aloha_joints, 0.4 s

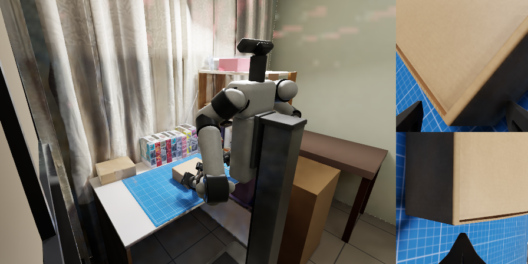R joints 14 68 -45 -125 -44 14 0, 295 -113 72, 62 47 -63, 70 4 72, 0. L joints 44 46 -21 -129 -29 20 9, 285 109 46, 80 -21 -56, -54 -64 -54, 64. Camera -440 664 679, 71 -62 -34, -66 -76 0
[0.775, 0.808, -0.371, -2.259, -0.508, 0.351, 0.150, 0.71, 0.251, 1.185, -0.782, -2.178, -0.766, 0.236, 0.003, 0.00]

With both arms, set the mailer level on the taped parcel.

[0.757, 0.769, -0.404, -2.242, -0.536, 0.357, 0.127, 0.72, 0.256, 1.142, -0.792, -2.172, -0.787, 0.260, -0.030, 0.00]
